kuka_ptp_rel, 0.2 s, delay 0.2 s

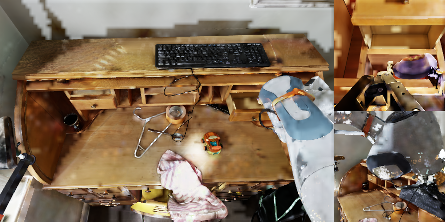R joints -60 25 32 -101 30 157 -63, 688 -377 511, 69 2 -73, -5 100 -2, 53. Camera 221 21 1082, 57 1 -82, 3 -100 0

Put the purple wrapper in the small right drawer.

PTP_REL {A1 2.51, A2 1.89, A3 -2.21, A4 1.97, A5 -2.34, A6 -0.14, A7 2.33}
GRIP(18.3)
